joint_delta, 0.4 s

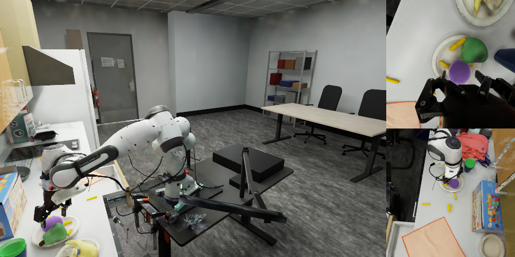R joints 63 53 -73 -111 63 124 26, 645 -11 47, 16 -3 -99, 88 45 13, 88. Camera 701 971 716, -63 -72 -30, -75 66 0

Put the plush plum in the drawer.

R480517518511509512484500
